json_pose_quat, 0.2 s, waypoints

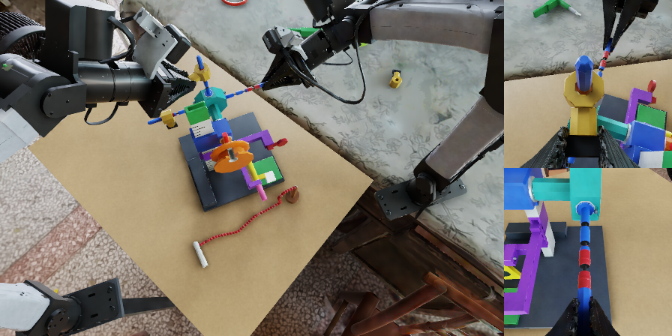R 295 -131 162, -4 87 -49, 100 3 -2, 8. L 279 26 258, 25 -73 -64, -94 -33 2, 21. Camera -83 15 709, 36 -10 -93, -32 -95 -2
{"right": {"position": [0.295, -0.131, 0.162], "rotation": [0.369, -0.604, -0.617, -0.343], "gripper": 0.008}, "left": {"position": [0.279, 0.026, 0.258], "rotation": [0.253, 0.741, -0.519, 0.343], "gripper": 0.021}}

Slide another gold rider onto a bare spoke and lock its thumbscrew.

{"right": {"gripper": 0.005}, "left": {"position": [0.290, 0.016, 0.284], "rotation": [0.310, 0.688, -0.493, 0.433], "gripper": 0.018}}
